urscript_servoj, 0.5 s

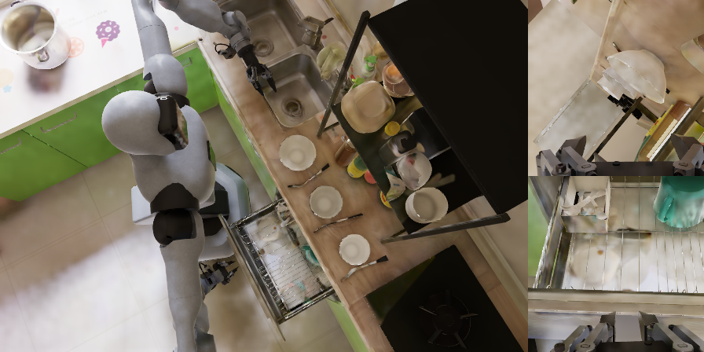R joints -105 -3 -24 118 51 29 26, 107 -326 284, 52 25 -82, 39 -92 -3, 23. L joints 18 10 56 -99 82 1 -67, 335 285 568, 37 -91 -21, 63 41 -66, 86. Camera 222 -351 1873, 3 23 -97, 99 -14 0
servoj([-1.8294, -0.0524, -0.4220, 2.0650, 0.8838, 0.5060, 0.4522]) # right
rq_move(190) # right
servoj([0.3082, 0.1692, 0.9845, -1.7336, 1.4309, 0.0260, -1.1628]) # left
rq_move(12) # left

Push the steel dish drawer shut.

servoj([-1.7748, 0.1181, -0.3828, 1.9386, 0.8607, 0.3821, 0.3923]) # right
rq_move(187) # right
rq_move(11) # left
